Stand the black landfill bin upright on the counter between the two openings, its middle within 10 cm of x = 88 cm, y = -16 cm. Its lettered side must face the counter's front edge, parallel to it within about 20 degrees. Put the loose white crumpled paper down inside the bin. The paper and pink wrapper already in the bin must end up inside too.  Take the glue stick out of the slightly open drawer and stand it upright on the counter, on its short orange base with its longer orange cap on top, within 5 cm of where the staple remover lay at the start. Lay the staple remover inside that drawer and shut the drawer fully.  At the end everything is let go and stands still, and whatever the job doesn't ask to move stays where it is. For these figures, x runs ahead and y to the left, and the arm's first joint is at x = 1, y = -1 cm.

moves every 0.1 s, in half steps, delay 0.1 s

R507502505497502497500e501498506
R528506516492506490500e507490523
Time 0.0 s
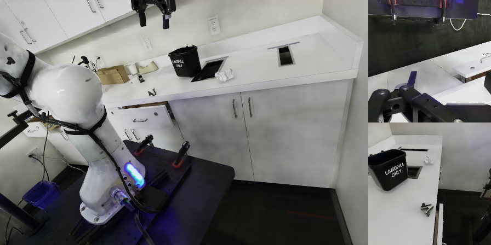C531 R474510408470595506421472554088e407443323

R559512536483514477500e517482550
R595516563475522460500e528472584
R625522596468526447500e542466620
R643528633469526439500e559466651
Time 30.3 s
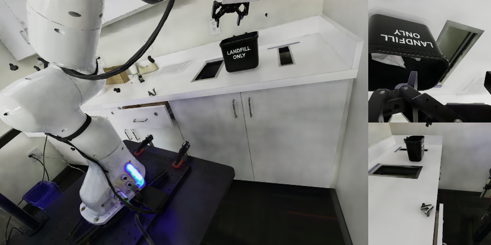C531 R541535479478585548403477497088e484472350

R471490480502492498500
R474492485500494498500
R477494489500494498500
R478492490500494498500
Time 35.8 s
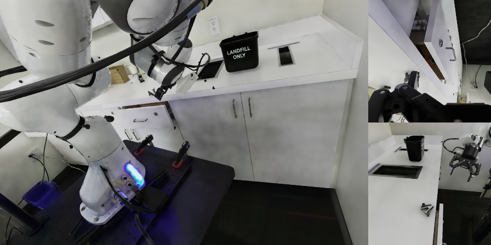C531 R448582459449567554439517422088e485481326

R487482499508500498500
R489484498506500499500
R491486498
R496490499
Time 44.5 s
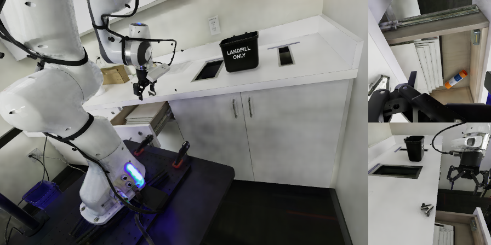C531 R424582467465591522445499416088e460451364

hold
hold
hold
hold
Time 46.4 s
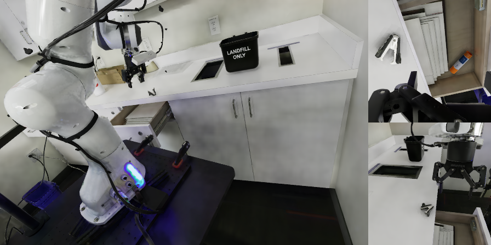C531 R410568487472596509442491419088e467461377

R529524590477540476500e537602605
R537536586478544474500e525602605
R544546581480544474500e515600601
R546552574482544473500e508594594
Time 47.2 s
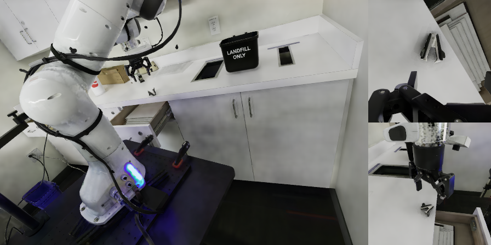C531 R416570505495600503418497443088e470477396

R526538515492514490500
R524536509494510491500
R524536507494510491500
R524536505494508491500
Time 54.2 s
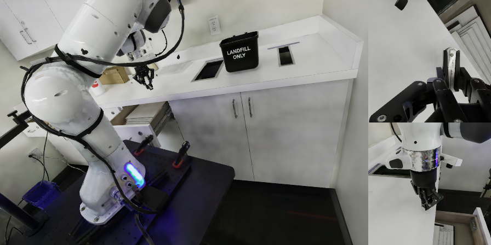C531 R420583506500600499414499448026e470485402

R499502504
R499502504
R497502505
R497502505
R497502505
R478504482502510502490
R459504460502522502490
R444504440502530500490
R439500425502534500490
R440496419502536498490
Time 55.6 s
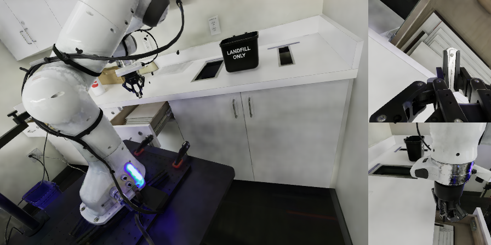C531 R403586490497600498404497474026e470480399

R448508421503538495490
R451520425503536495490
R452530428503534495490
R464550446505528495490
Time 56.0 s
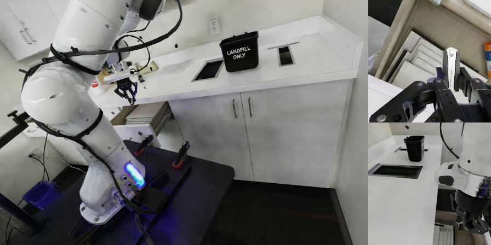C531 R394589478497600497400496491025e468477398

R474568463507522494490
R477582476507516494490
R479590490507510494490
R479592498507506496490
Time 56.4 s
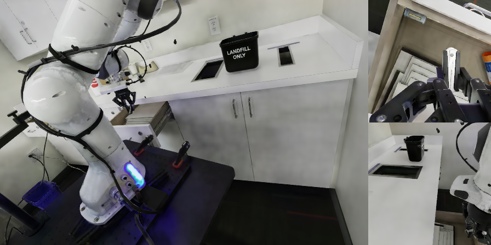C531 R391600471498600497400498500025e466478400

R478594505505504497490
R479568509506504499490
R476570513
R475576518505502503490
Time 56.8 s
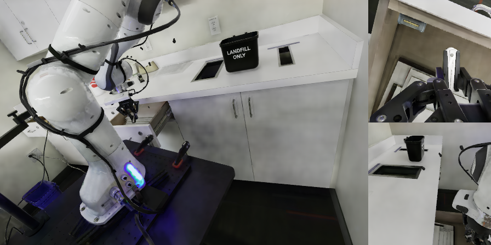C531 R391612470500600498400500501025e464482405

R475590516
R474572514
R472576512
R472578512
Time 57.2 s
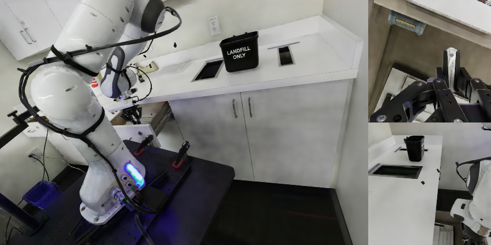C531 R391622470500600498400500500025e463488410

R474574514504502501490
R474568512
R474548512
R474528512505502503490
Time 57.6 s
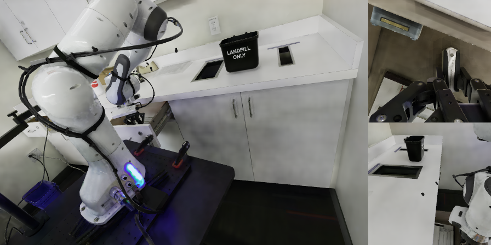C531 R390632470500600497400500500025e463494413

R476516513507502503490
R480510510507502503490
R481508508506502501529
R481508506504502501529
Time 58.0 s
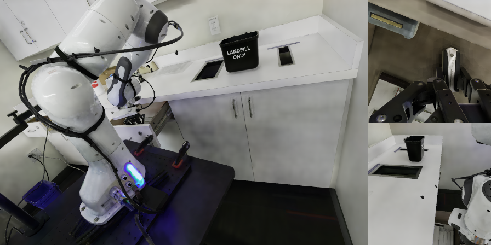C531 R390632471500600499400500501025e462496414

R482508504502500502529
R486506503502500502522
R493504504502500500513
R498502502500500500505
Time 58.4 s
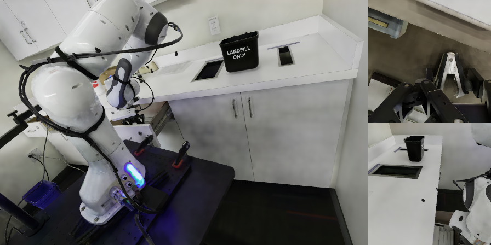C531 R387633471499600500400499501055e462497415

hold
hold
hold
hold
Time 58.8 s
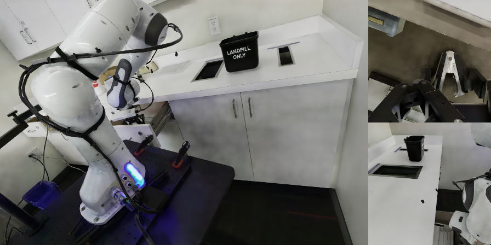C531 R387634472499600500400499501055e461497415

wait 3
R502462498
R502426498
R503392495
R512368489
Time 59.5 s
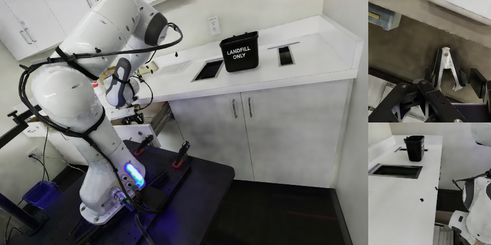C531 R385628474496600501400496502055e462495414

R521396481499498494500
R524434477498498492500
R523468473496498493500
R519486473494498493500
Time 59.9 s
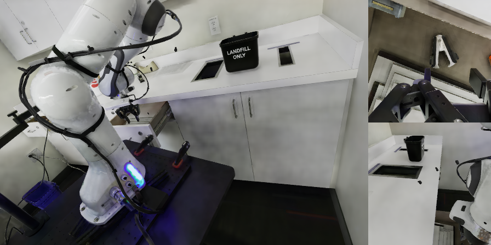C531 R385617474497600502400497502055e463488410

R514488479495500495500
R515488483495500495500
R514488489
R511488494
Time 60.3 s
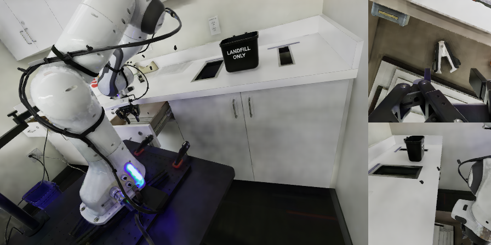C531 R387616472498600500400498502055e463486409

R507492496
R502496498
hold
hold
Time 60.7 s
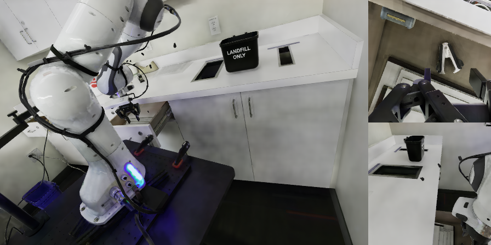C531 R388615471500600500400500501055e463485408

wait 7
R482504512503494505500e501512506
R446510536512476518500e506538517
R399518563524454534500e509572531
R360524581534438546500e511604541
R351532579537436547500e508622545
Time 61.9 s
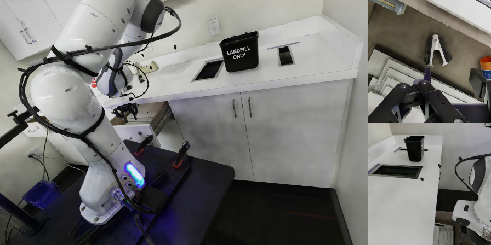C531 R378614477488599507402490483055e464489410

R378536559529448539500e506614540
R420534538520468526500e504588528
R454526526512484516500
R476516520508492510500
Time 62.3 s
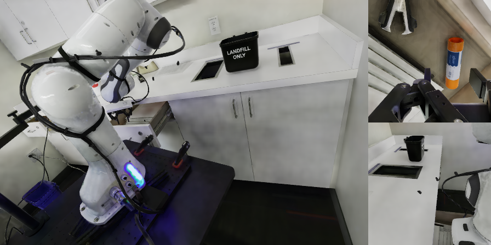C531 R365617482472595512410478463055e464499414

R485510517508496507500
R489508515507496505500
R488508513507496505500
R490510508505498503500
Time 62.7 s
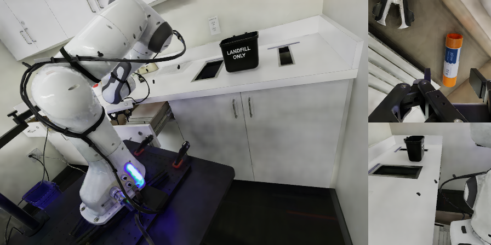C531 R364617484470595514411478461055e465502414

R493508506
R495506503
hold
hold
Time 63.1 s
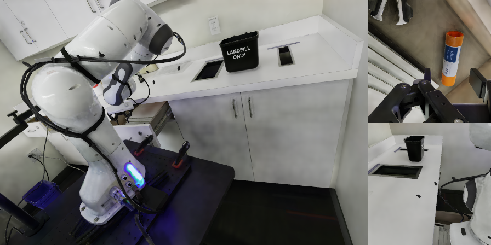C531 R363619484469594514411477460055e464503415

hold
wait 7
R489514504500500500493
R476532511500500500493
R463548516500500500488
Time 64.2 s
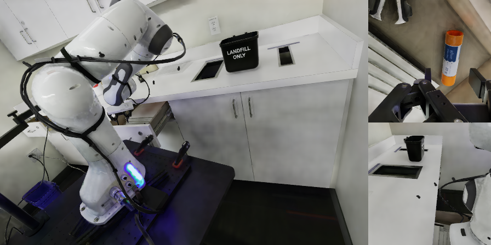C531 R362620485469594515411477460048e463504416

R451558521500500500494
R451564521500500502494
R458566521
R469560517
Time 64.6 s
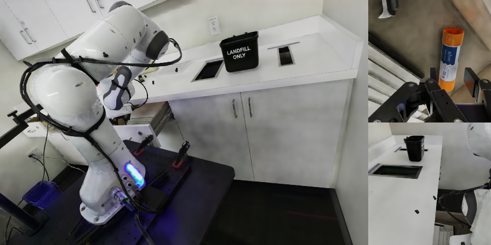C531 R356627487471594515411479460041e458508420

R481552514
R488536511
R491522508
R495512505
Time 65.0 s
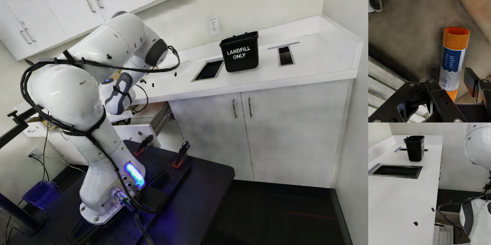C531 R354633488470594515411478460041e455513422

R495508503
R494508501498500502460
R496508499498500502460
R496508499498500500462
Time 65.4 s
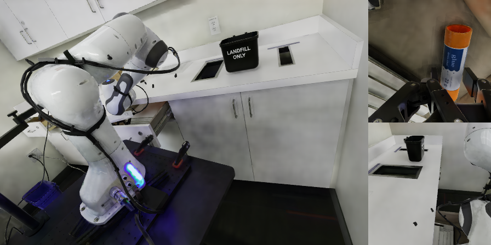C531 R354633489469594515411478460029e455514422

R497506497498500500471
R497506497498500500474
R497506497498500500474
R497506497498500500474
R499506496
R499506496
R499506496
R499506496
R512478489
R525450484
R553414472
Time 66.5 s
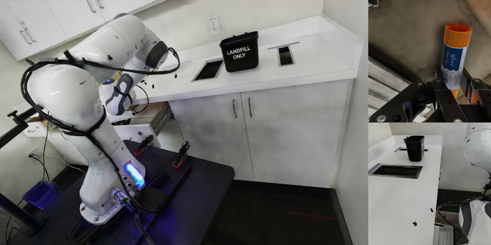C531 R354632489469594515411477461026e457513421

R581382460
R581396460
R567426461498498492490
R545458462496496491490
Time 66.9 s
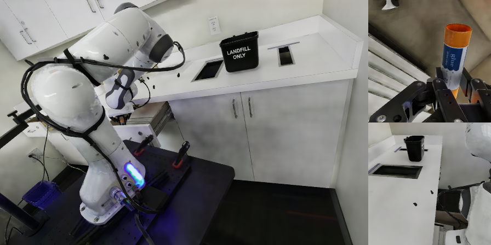C531 R361621488466592517411474462026e463509417

R522474467496496491490
R513478475496496493490
R516480480496498493490
R518480488498498492490
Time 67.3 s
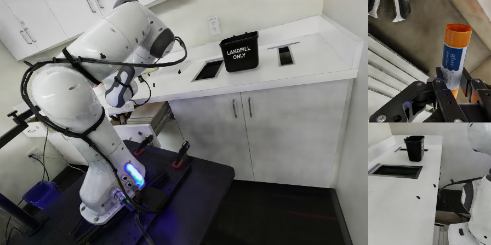C531 R362620485467593515411475461026e465505415

R519482494499498494490
R514488497
R508494498
R502502500
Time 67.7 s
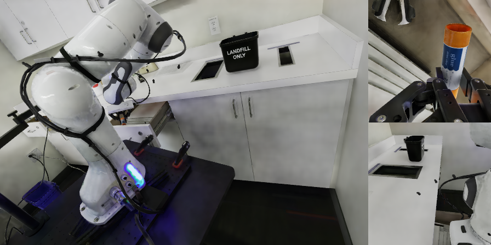C531 R364617484470594515411478460026e465501414

R498504500
R496504501
R495504503
R494504501
R494504501
R494504501
R495504503
R495504503
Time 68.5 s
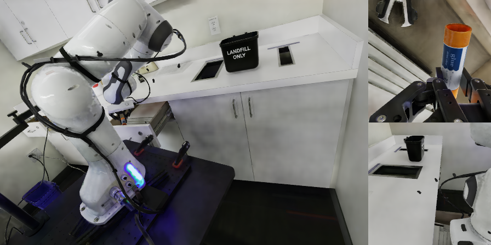C531 R365617484470594514411477460026e465501414

R497502505
R499502506
R499500506
R499500504
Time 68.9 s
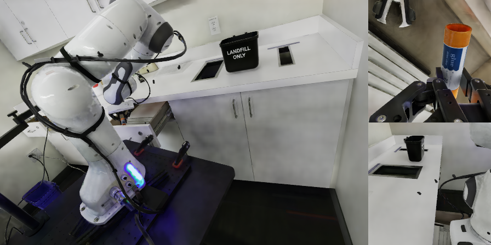C531 R364618484469594514411477460026e465502414

hold
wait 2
R536476488505484495490
R572454474509470492490
R609430466510458488490
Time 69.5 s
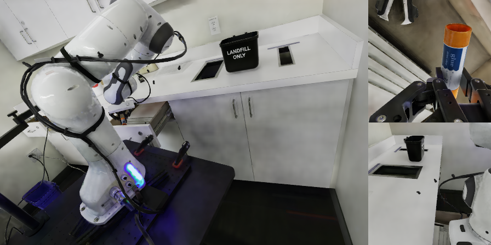C531 R366616484468594514414478454026e468501411

R636414457511454485490
R644402467511456483490
R642398478508460482490
R634398496506464482490
